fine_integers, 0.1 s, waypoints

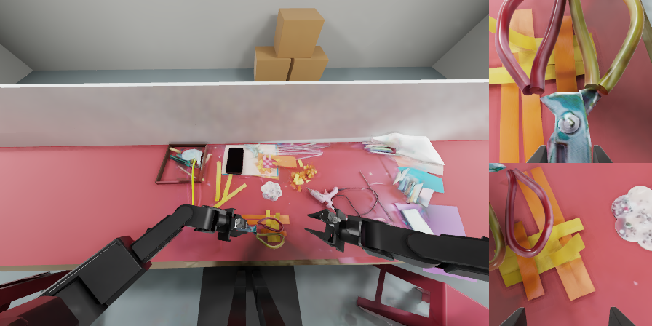R 264 -192 169, 29 62 -73, 92 -40 2, 43. L 255 25 95, -12 -75 -65, -99 14 2, 24. Base. Camera 217 26 665, 49 0 -87, -1 -100 0
26364,-19224,16885,-21806,-14319,-8717,4320,25529,2507,9470,15652,-17943,7085,2448,0,0,0

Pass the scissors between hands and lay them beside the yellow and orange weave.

26448,-20745,17054,-21806,-14319,-8717,4358,24653,3939,8900,16127,-17641,7624,0,0,0,-11
